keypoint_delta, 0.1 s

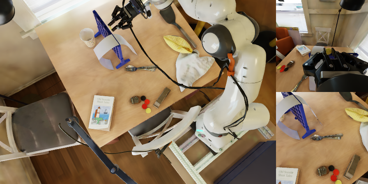R -137 949 567, -79 30 -54, -57 -2 82, 30. Camera 1236, -1 97 23, 100 1 0

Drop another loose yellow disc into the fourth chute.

R478508513477472520511474470
